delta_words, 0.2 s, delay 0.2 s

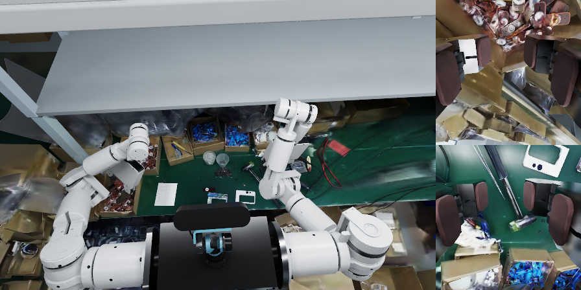R 227 1139 528, -18 98 -3, -97 -18 -16, 57. L -508 1162 426, -46 85 -25, 74 21 -64, 53. Camera 1277, -1 86 52, 100 2 0

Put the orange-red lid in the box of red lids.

done
